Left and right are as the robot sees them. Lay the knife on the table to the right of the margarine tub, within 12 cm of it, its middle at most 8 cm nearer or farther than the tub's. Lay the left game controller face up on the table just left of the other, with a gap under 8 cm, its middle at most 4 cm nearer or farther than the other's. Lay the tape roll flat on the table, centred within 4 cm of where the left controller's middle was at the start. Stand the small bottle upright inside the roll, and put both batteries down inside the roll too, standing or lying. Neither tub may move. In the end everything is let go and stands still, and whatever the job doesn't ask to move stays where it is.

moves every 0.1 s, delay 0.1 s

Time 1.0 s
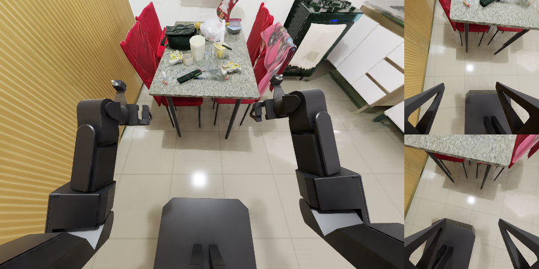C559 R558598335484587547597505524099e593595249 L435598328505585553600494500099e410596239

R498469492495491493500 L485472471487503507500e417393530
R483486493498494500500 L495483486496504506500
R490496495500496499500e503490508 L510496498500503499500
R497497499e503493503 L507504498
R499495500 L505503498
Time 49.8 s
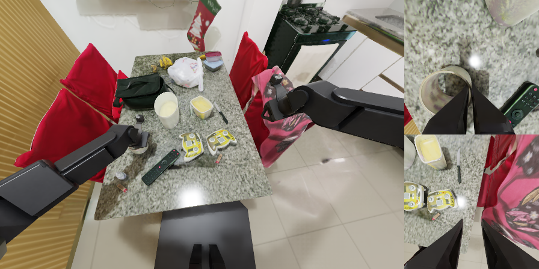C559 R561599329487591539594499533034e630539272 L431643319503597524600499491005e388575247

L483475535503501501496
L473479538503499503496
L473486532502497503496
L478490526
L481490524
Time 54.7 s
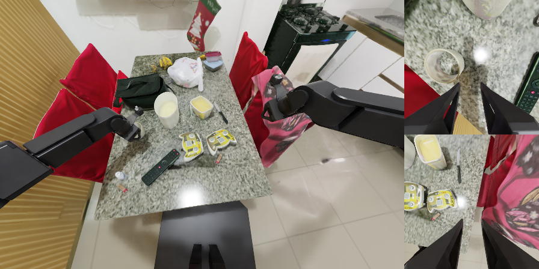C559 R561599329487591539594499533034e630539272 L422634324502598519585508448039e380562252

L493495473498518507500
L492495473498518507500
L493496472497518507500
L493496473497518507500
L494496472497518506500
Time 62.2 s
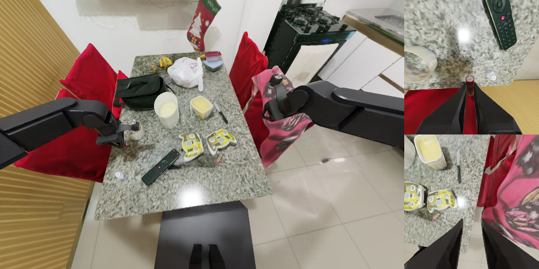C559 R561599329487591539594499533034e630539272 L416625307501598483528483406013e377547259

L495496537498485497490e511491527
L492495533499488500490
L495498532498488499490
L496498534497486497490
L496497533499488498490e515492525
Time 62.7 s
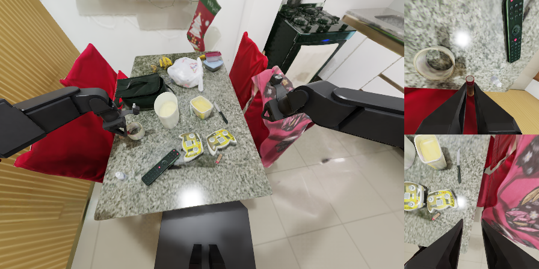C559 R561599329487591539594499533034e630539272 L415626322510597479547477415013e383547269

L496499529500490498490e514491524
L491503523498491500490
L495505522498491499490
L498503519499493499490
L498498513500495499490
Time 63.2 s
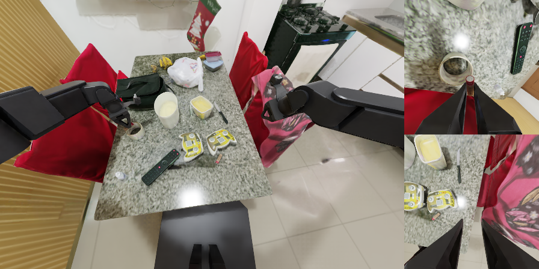C559 R561599329487591539594499533034e630539272 L414628334516596478559473424013e390547280

L497500507e505492509
L498503504e504492508
L496503503
L500503504
L500503504
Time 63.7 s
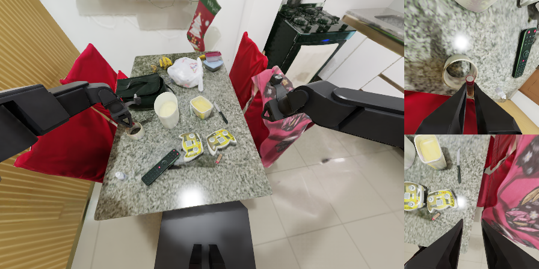C559 R561599329487591539594499533034e630539272 L413631336517596478561472426013e393546283

L500504502
L499504501
hold
hold
hold
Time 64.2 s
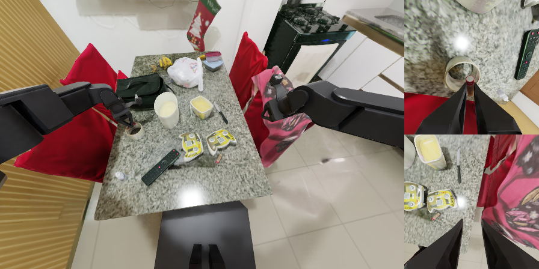C559 R561599329487591539594499533034e630539272 L413633337517596479562473426013e395547284

hold
L502499498
L504499495
L504499494
L501498496
L495507498
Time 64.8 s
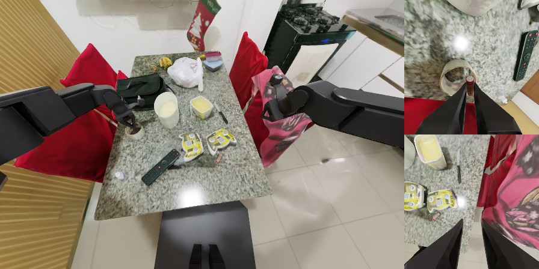C559 R561599329487591539594499533034e630539272 L416634336518596478561472425013e395548284

L494517499
L494524497
L501526498
L502521498
L499517498
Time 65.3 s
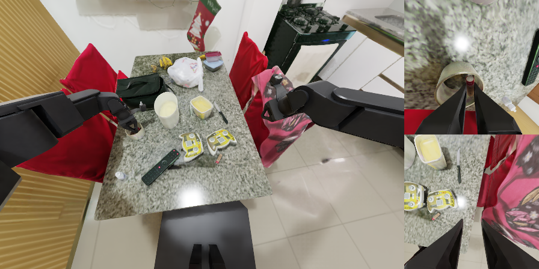C559 R561599329487591539594499533034e630539272 L416643335518596479561473425013e399552286

L496512498
L497510499
L498505500500499500514
L499501500500499500508
L498499500500500500506
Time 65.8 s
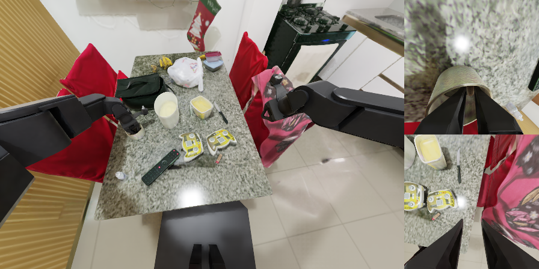C559 R561599329487591539594499533034e630539272 L415649335518596479561473426014e404555288

L499499500
L498499500
L500498501
L500495502
L500492503
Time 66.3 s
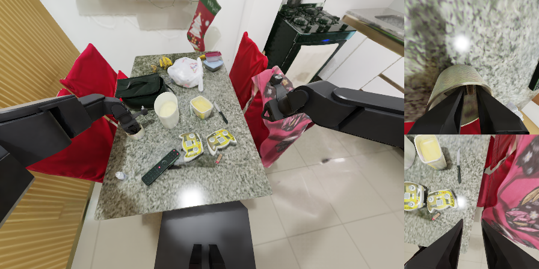C559 R561599329487591539594499533034e630539272 L415649335518596479561472426021e404555288

L499488503
L499485503
L497472505
L490460505
L507457500506496499512
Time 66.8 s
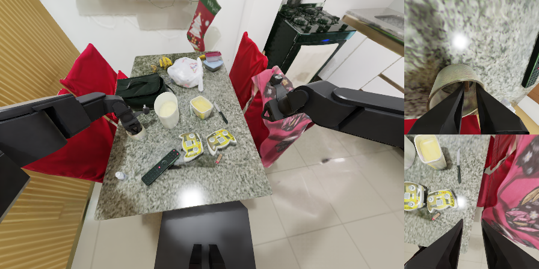C559 R561599329487591539594499533034e630539272 L417644334517596476560471426021e401553287

L528461492509495497512
L543471482508500495507
L543483479506501496500
L539486482506500496500
L522486489505499497500e490502485
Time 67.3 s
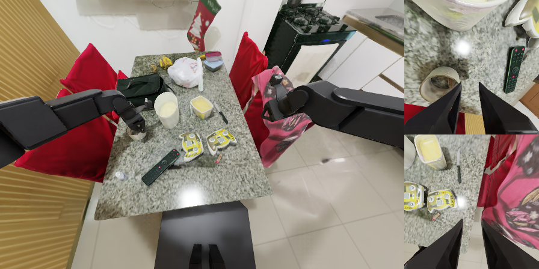C559 R561599329487591539594499533034e630539272 L431632330520597488567477429032e388549276

L517487489505499499500e491503485
L521489489506495499500
L530488483506497498500
L520489488504500499500
L520489489504499498500
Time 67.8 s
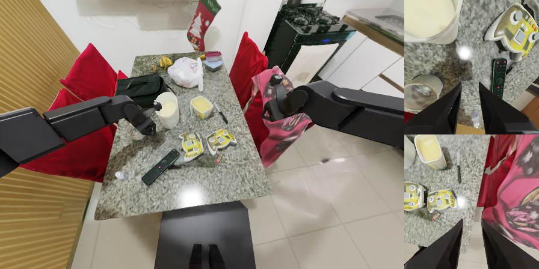C559 R561599329487591539594499533034e630539272 L445629324522597497570482431032e386552271

L522491491506495499500
L533492483506498498500
L525492488504500498500
L528492489504500497500
L533494490506497497500
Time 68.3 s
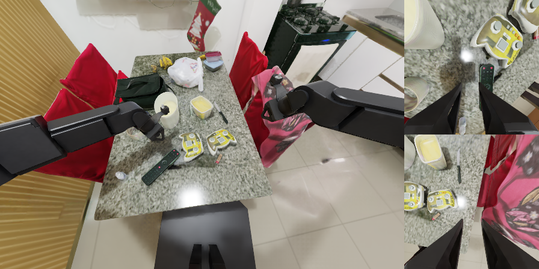C559 R561599329487591539594499533034e630539272 L454628319522597504574486434032e386555270

L543495483505499496500
L532494487503501497500
L530494488504500497500e511518498
L529498488505497499500e514523497
L543498480503498496500
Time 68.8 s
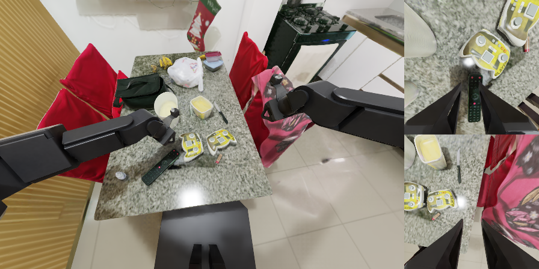C559 R561599329487591539594499533034e630539272 L466627316522596516578493438032e390562270

L533494489504500496500
L529496488503500497500
L527501486504497499500
L542502479504499497500
L532500482502500497500
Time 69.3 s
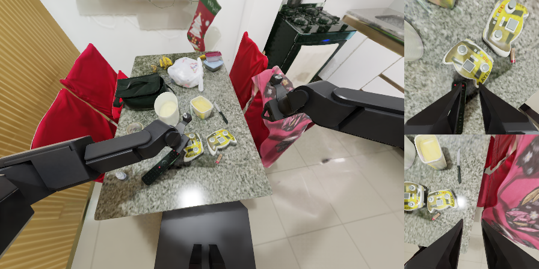C559 R561599329487591539594499533034e630539272 L480628311522594525582496443032e399572271

L528502485502500497500
L526503488504497499500
L538506480503498498500
L531504484
L525506486501499499500
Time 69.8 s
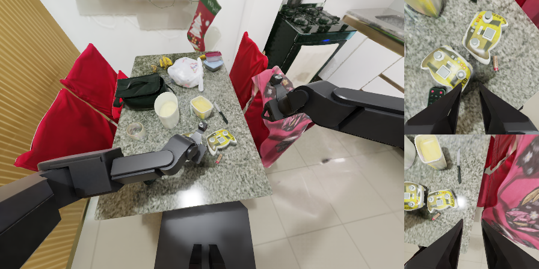C559 R561599329487591539594499533034e630539272 L498629303525591534584497446032e413584272

L524506490504496500500e527520493
L537510481503497498500e537525491
L527509484
L518514493501499500500
L512517502503497501500
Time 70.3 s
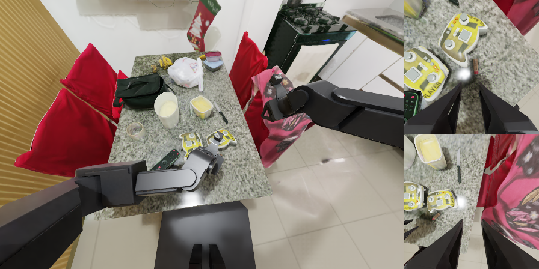C559 R561599329487591539594499533034e630539272 L511632297525588540586498450032e427593270

L516520497
L516515496501499500500
L508510500
L502511501
L501510503
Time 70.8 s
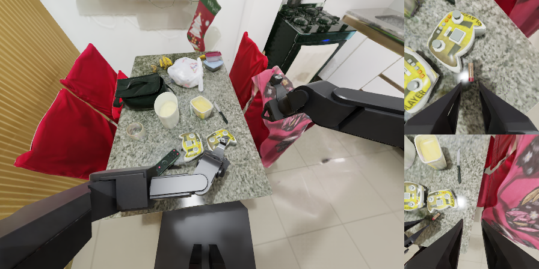C559 R561599329487591539594499533034e630539272 L517639298524586544588500452032e433596268

L500510503
L501508503
L500507504
L500507505
L500507505
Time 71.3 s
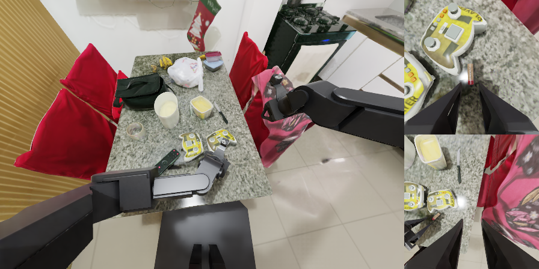C559 R561599329487591539594499533034e630539272 L518642298524586544587501451032e434597267

L500504503
L500501502
L499499502
L499499502
hold
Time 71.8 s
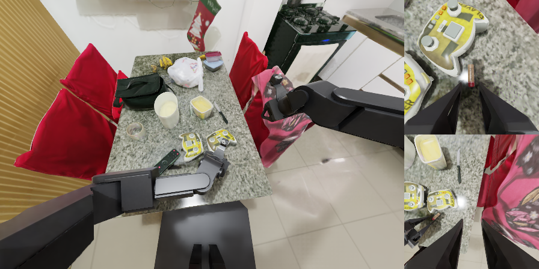C559 R561599329487591539594499533034e630539272 L518644299523587544588501452032e435598266

hold
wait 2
L503506503
L506514506
L505514506
L501511504
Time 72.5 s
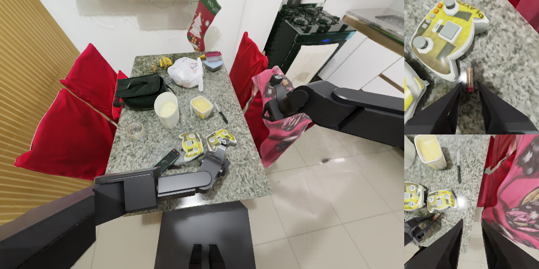C559 R561599329487591539594499533034e630539272 L519647300524586544588500452032e436598266

L499506503
L499502501
L500499500500500500475
L501498500500500500475
L500498500500500500488
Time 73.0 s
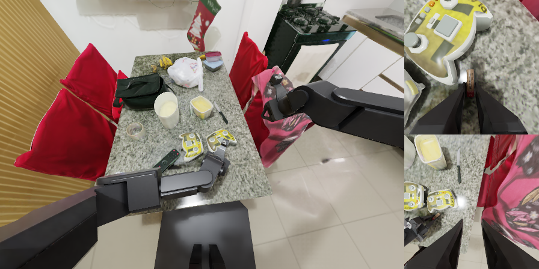C559 R561599329487591539594499533034e630539272 L520650302523587544588500453016e437599265

hold
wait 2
L498485495
L495471491
L498452492499504500490
L496442497498506502490
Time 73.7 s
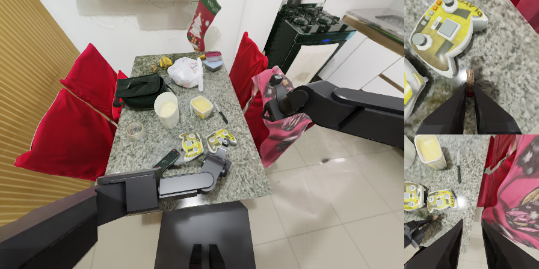C559 R561599329487591539594499533034e630539272 L520646299523588542589499454012e437599266

L480443512500506503490e479470533
L467453515497507504490
L454475517497504505490
L455485522500502503490
L457493517498502503490
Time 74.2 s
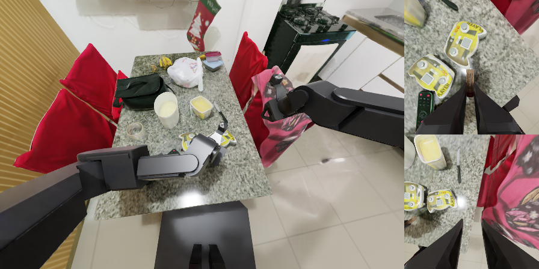C559 R561599329487591539594499533034e630539272 L509624301521593531583500444012e427585279

L469494513e473475508
L468493517501500503490e473472509
L466495514500504504490
L455499515498501505490
L464499513499499504490
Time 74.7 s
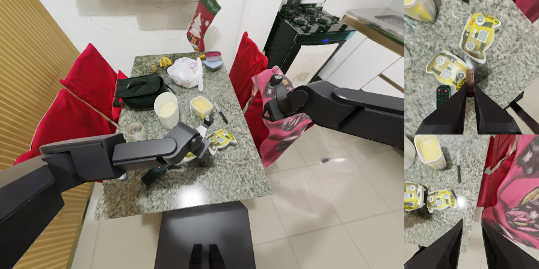C559 R561599329487591539594499533034e630539272 L496623306519595525579500439012e413576281

L468495518501500503490
L465497516499502503490e473473498
L451497522499499505490e467468496
L459498519500498505490
L465500514499499504490
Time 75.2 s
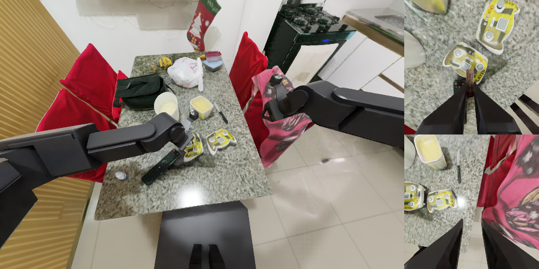C559 R561599329487591539594499533034e630539272 L481622311517596521577501436012e401566279

L464499514498501503490
L451497522500499505490
L459496519500497505490
L464497516499498504490
L464497515498502503490
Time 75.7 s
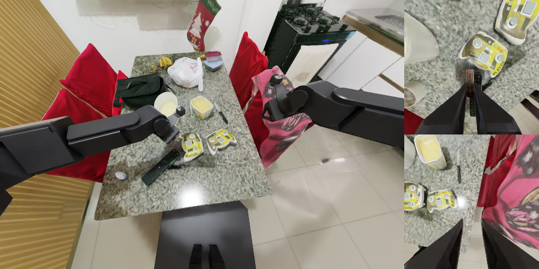C559 R561599329487591539594499533034e630539272 L469623316514598516574500433012e393559276

L450497521499499505490
L458496519500497504490
L462496516500498504490
L462496515499500503490
L451496519498499505490
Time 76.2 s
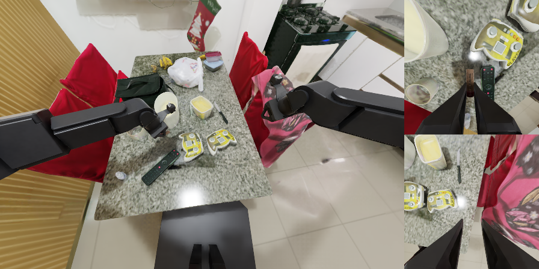C559 R561599329487591539594499533034e630539272 L456623321512599511570500428012e388552274

L458497516499497505490
L462497516500497504490
L461497513498501503490
L450496518498499505490
L457497514499497505490
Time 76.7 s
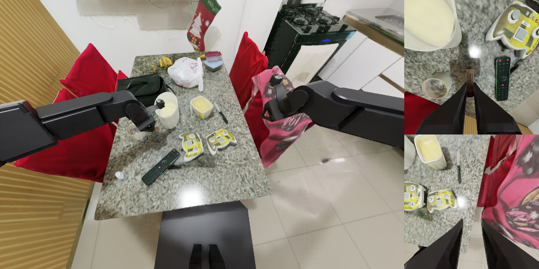C559 R561599329487591539594499533034e630539272 L442623327509599507566499425012e385547273

L461498511498498504490
L460499510497501503490
L450498516498499505490
L458498511498497505490
L461501509498497504490
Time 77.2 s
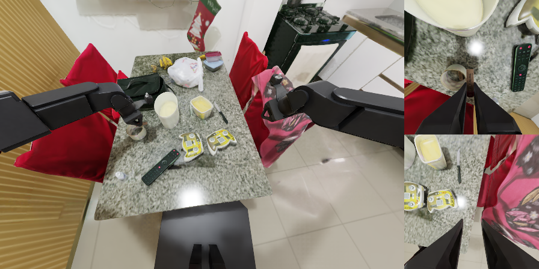C559 R561599329487591539594499533034e630539272 L427623334505600503564500423012e384543273

L464504507498499503490
L463504509498498504490
L471503508499499503490
L478502508500499503490
L488505504
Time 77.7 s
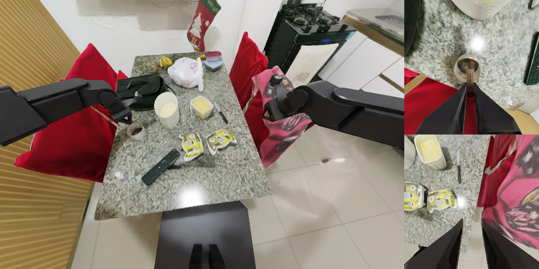C559 R561599329487591539594499533034e630539272 L414625337502600500564499423012e384541274

L496508503
L500508501
L498509499
L497509499
L497511497
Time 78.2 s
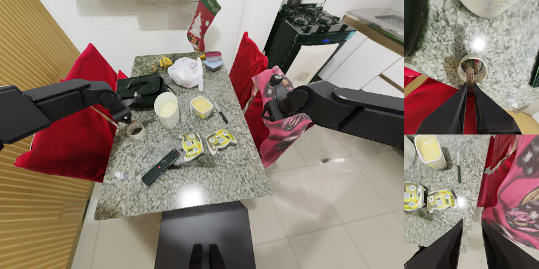C559 R561599329487591539594499533034e630539272 L413627339501600501564500423012e385542276

L498511497
L498507497
L497504498
L498503498
L498502498
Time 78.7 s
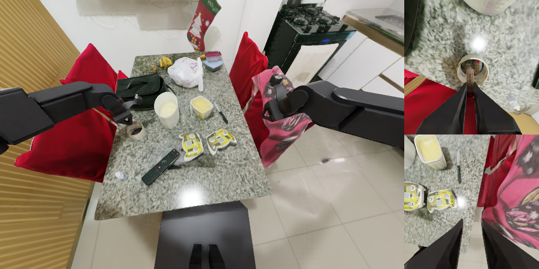C559 R561599329487591539594499533034e630539272 L412630339501600501564500423012e386543276

L499502498
L499502498
L499501499
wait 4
L501506500503500503490
L502513500506500506490
